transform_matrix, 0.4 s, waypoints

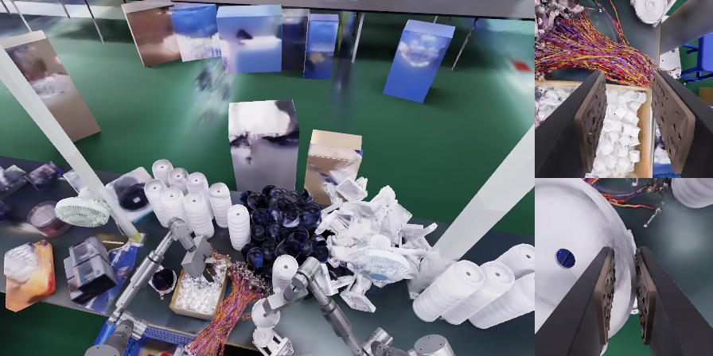R 281 -34 259, 3 23 -97, 41 -89 -20, 12. L 415 236 265, -34 -36 -87, -94 14 31, 28. Camera -66 -12 1433, 66 0 -75, -2 -100 -2
right matrix: 0.911 0.412 0.025 0.281 0.395 -0.888 0.234 -0.034 0.119 -0.203 -0.972 0.259; gripper: 0.012
left matrix: -0.004 -0.939 -0.343 0.415 -0.922 0.136 -0.362 0.236 0.387 0.315 -0.867 0.265; gripper: 0.028

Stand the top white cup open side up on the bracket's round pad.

right matrix: 0.943 0.285 -0.171 0.261 0.280 -0.958 -0.056 -0.024 -0.180 0.005 -0.984 0.189; gripper: 0.000
left matrix: -0.300 -0.948 -0.111 0.446 -0.947 0.310 -0.089 0.295 0.119 0.078 -0.990 0.195; gripper: 0.043
